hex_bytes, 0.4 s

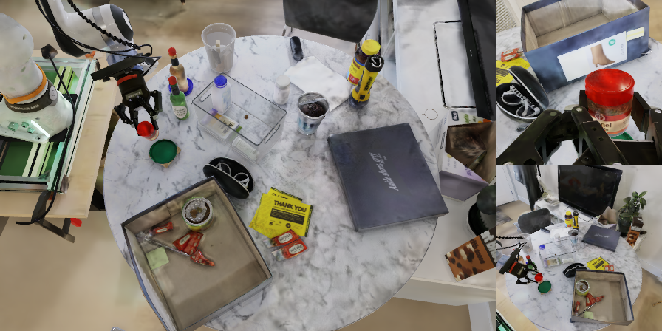R -286 825 530, 33 40 -86, -93 27 -23, 46. Camera 974, 0 89 45, 100 0 0

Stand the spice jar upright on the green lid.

5FF85C8AE8FA8CC61FEE7
